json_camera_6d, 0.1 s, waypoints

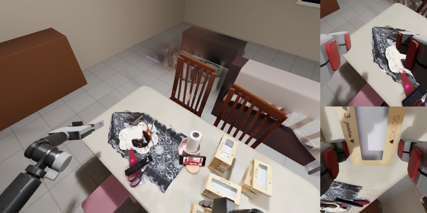R 222 605 831, -26 57 78, -33 71 -62, 106. L -410 104 915, 0 -9 100, 100 -4 0, 105. Base. Camera 1048, 0 -66 -75
{"right": {"position": [0.222, 0.605, 0.831], "rotation": [0.907, 0.421, 0.002, -0.327, 0.709, -0.625], "gripper": 0.106}, "left": {"position": [-0.410, 0.104, 0.915], "rotation": [-0.040, -0.995, -0.089, 0.999, -0.040, -0.005], "gripper": 0.105}, "base": [0.000, 0.000, 0.000]}

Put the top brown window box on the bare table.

{"right": {"position": [0.225, 0.608, 0.830], "rotation": [0.907, 0.421, 0.002, -0.327, 0.709, -0.625], "gripper": 0.106}, "left": {"position": [-0.410, 0.104, 0.915], "rotation": [-0.040, -0.995, -0.089, 0.999, -0.039, -0.004], "gripper": 0.106}, "base": [0.000, 0.000, -0.002]}
